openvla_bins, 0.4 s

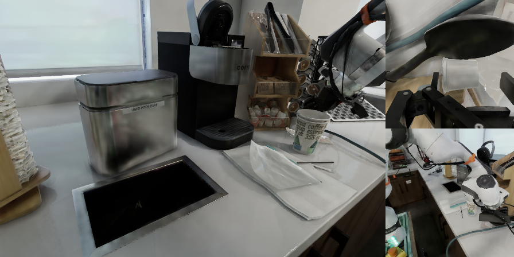R 399 -19 769, -43 63 64, -28 58 -76, 80. Camera 319, 4 -91 -41

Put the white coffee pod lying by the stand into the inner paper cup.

128 128 127 128 127 128 102
